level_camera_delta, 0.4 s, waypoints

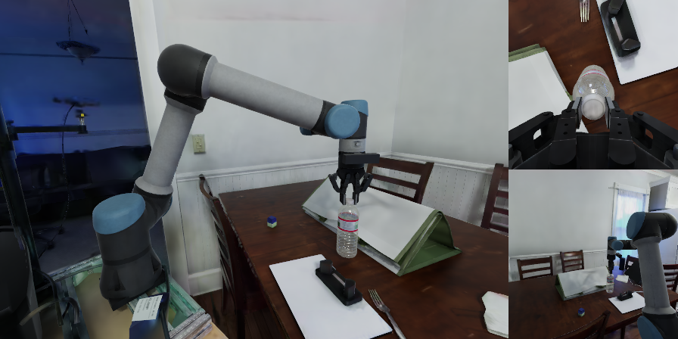R 296 257 647, 0 100 0, -100 0 6, 26. Camera 485, -1 22 98, 100 5 0

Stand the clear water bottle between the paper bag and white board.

R501518500500500500474
